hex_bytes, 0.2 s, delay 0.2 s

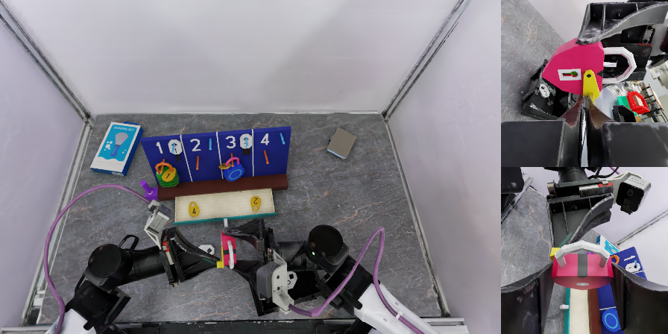R -35 600 123, -100 3 -4, -5 -64 77, 66. L -70 621 107, 96 -2 28, 17 -75 -64, 0. Camera 877, 1 88 47, 100 -1 0

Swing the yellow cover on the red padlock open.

800800800800800800B687FE8017CC800800800FFF
